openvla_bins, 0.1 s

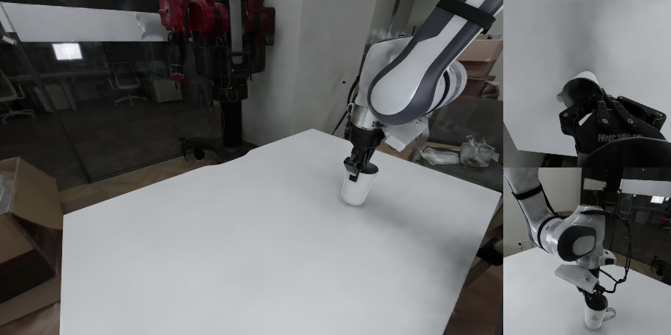R 303 27 603, 6 83 56, -77 40 -51, 6. Camera 447, -1 -86 -52

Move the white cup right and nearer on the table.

128 127 128 128 128 128 1
